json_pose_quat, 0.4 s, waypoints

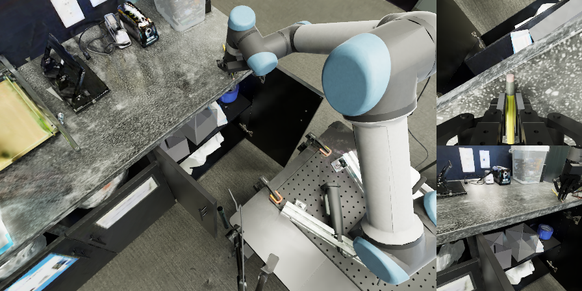R 750 -20 404, 17 -9 -98, 47 89 0, 7. Camera 225 490 1231, 34 -29 -89, -64 -77 0
{"arm": {"position": [0.750, -0.020, 0.404], "rotation": [0.096, 0.238, 0.966, -0.023], "gripper": 0.007}}

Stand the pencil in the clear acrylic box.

{"arm": {"position": [0.667, 0.066, 0.440], "rotation": [0.192, -0.036, 0.980, -0.041], "gripper": 0.000}}
